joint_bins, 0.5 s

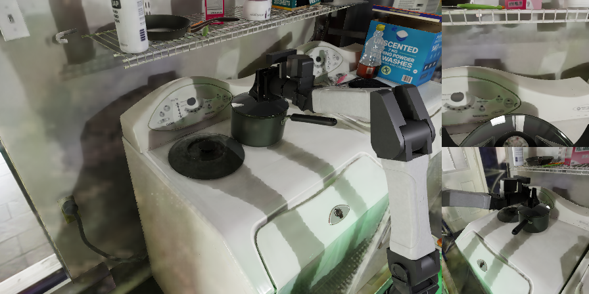R joints -14 118 96 13 -9 -1, 614 -125 161, 99 -9 -14, -9 -100 0, 51. Camera -25 518 583, 64 -50 -58, -61 -79 0

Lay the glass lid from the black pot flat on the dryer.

128 128 152 104 128 129 35
